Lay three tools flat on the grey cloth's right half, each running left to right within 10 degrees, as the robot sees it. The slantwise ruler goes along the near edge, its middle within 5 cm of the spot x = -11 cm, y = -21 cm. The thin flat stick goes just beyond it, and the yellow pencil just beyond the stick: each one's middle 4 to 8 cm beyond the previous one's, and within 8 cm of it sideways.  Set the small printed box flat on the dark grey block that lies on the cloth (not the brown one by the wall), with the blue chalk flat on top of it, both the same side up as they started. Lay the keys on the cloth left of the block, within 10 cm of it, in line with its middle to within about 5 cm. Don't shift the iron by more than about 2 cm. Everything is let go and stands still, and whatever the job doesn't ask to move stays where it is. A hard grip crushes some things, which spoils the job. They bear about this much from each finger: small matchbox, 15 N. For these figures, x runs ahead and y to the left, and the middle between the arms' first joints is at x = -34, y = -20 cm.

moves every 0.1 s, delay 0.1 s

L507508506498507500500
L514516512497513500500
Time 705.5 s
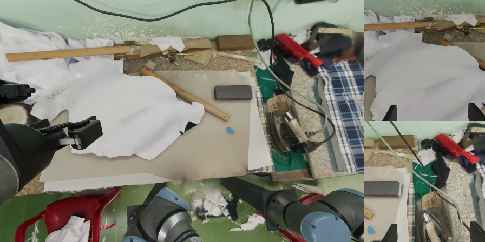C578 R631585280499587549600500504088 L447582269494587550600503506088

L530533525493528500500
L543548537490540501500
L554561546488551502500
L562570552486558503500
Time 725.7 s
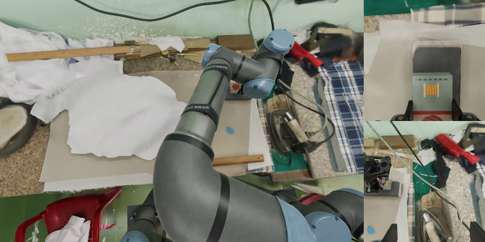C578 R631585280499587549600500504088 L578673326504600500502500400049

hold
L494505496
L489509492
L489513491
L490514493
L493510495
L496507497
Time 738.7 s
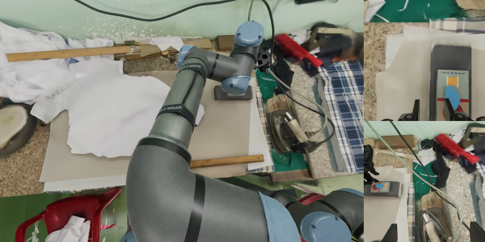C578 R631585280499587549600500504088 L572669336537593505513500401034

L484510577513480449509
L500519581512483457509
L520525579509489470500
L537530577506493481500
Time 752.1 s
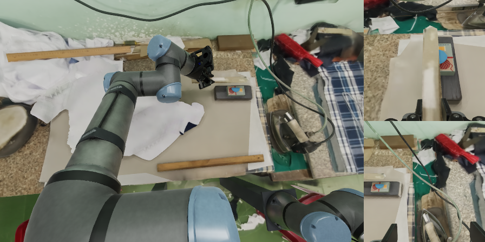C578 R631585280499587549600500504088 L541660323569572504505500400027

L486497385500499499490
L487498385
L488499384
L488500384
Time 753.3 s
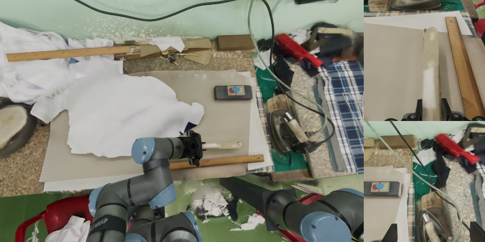C578 R631585280499587549600500504088 L531676255570572504506500400027

L499535491
L500521495
L500511497500499500514
L500505499500499500513
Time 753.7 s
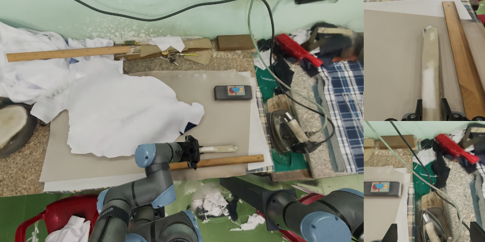C578 R631585280499587549600500504088 L531684253570572505506500400027

L500502499500499500513
L500500500500500500513
L500500500500500500508
hold
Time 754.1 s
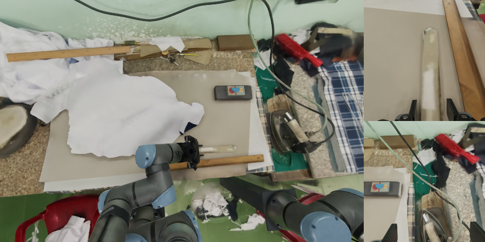C578 R631585280499587549600500504088 L531685252570572505507500400040

hold
L500489500
L500478501
L499457514501500503500
L498440528501500505500
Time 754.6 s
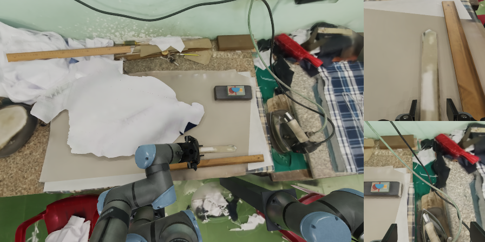C578 R631585280499587549600500504088 L531682253570572505507500400040

L497428545501501508500
L497422558501501511500
L496428573501501515490
L496437585501501518491
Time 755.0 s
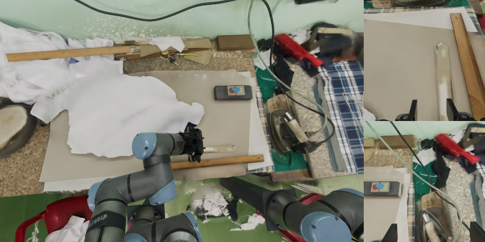C578 R631585280499587549600500504088 L530665264564576505506501400040

L495454596502502521481
L495469603502502524481
L495482608502502526490
L494491611503502527491
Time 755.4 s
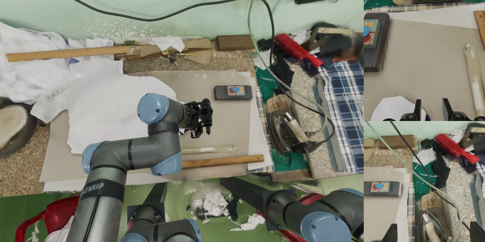C578 R631585280499587549600500504088 L529655287549587505504504400022

L494496613503502527500
L494499614504503527500
L494504614504503526500
L494508613504503525500
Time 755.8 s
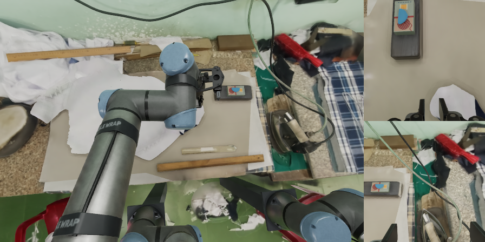C578 R631585280499587549600500504088 L527654314529596507501507400021

L495516611504503523500
L495524610503503520500
L495533606503502517500
L495540602502502514500
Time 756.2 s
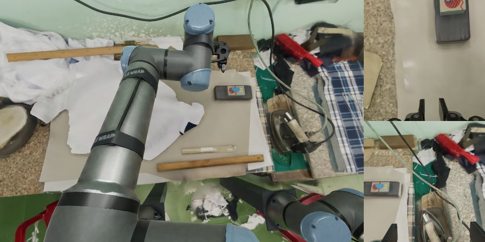C578 R631585280499587549600500504088 L526658341511599510497510401021

L496547596502501510500
L496551591501501508500
L497553582501501505500
L497552575501501503500
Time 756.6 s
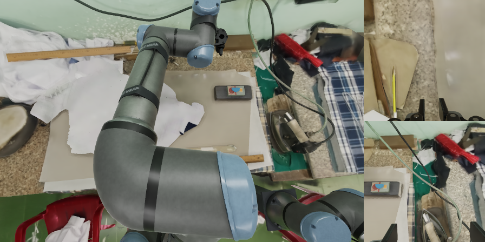C578 R631585280499587549600500504088 L525669364503599511495511401021

L498544560
L498536547
L498524531
L499515519
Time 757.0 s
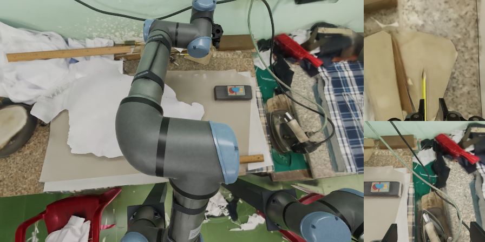C578 R631585280499587549600500504088 L525680378501599512494512401021

L499508510
L499504505
L499502502
hold
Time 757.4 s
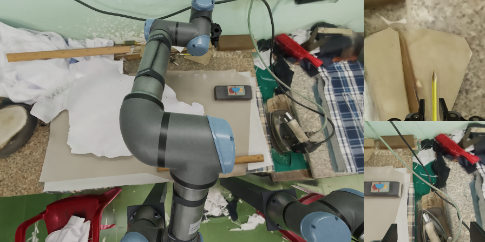C578 R631585280499587549600500504088 L525682380501599512494512401021

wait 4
L501500500
L501501499
L502502499
L502503498
L502503497
L503504497499501500500
L503504497
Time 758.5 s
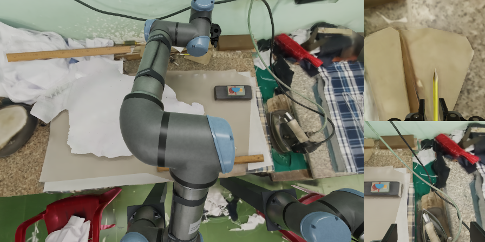C578 R631585280499587549600500504088 L525682380501599512494512401021

L503503497
L503504497
L503504497
L503505497
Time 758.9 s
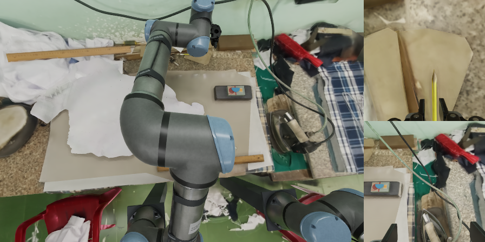C578 R631585280499587549600500504088 L526683380501599512493512401021

L503505497
L503505497
L503505497
L502506498
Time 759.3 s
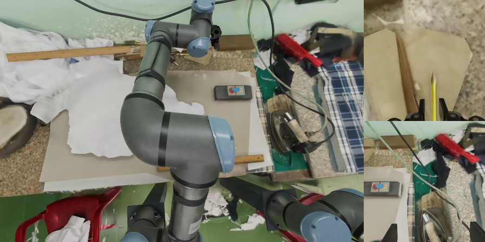C578 R631585280499587549600500504088 L526683380501599512493512401021

L502506498
L502506498
L502506498
L502506498
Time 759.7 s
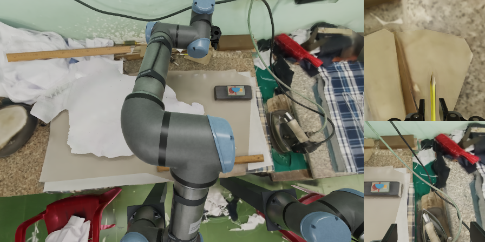C578 R631585280499587549600500504088 L526684380501599512493512401021

L502505498
L501505498
L501505498
L501505499
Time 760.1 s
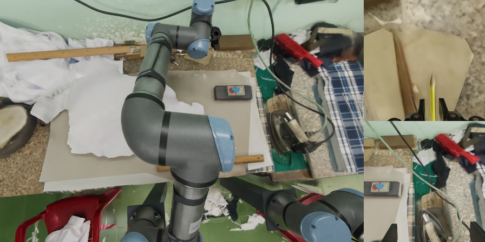C578 R631585280499587549600500504088 L526685380501599512493512401021

L501505499
L501505499
L501505499
L501505499
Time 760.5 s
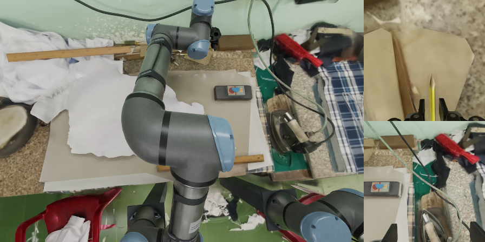C578 R631585280499587549600500504088 L526686380501599512493512401021

L501505498
L501505498
L501505498
L500500500
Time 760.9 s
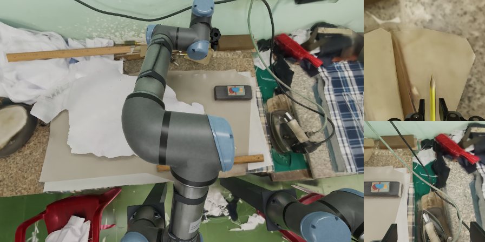C578 R631585280499587549600500504088 L526687380501599512493512401021

hold
L500499500
hold
L500499499500500500479
L500499499500500500479
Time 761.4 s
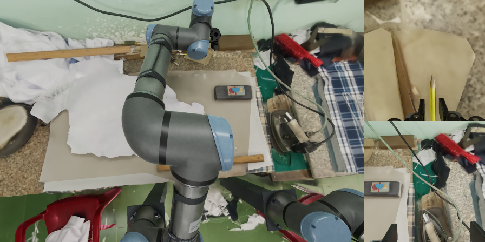C578 R631585280499587549600500504088 L526687380501599511493511401021

L500499499500500500479
hold
L500499499500500500493
L500499499500500500494
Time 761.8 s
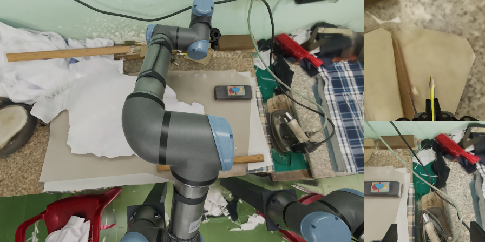C578 R631585280499587549600500504088 L526687380501599511493512401006

L500499500500500500494
L500499500500500500494
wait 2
L501488497
L501477494
L505463471
L509454449
L513451425
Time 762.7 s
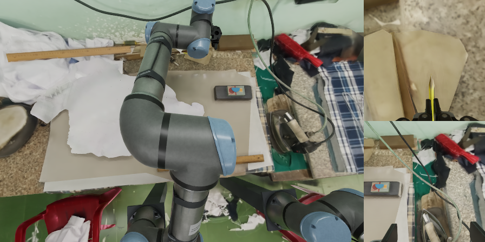C578 R631585280499587549600500504088 L526680376501599511493511401006

L517450410
L518458398500498500495
L520466390
L521478386500496500494
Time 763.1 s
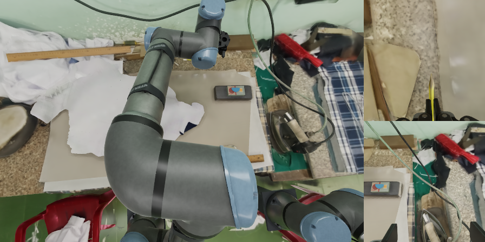C578 R631585280499587549600500504088 L530668354501599511494511401006

L522487383500496500495
L522493381500495500495
L522497381500495500495
L522500380501494500495
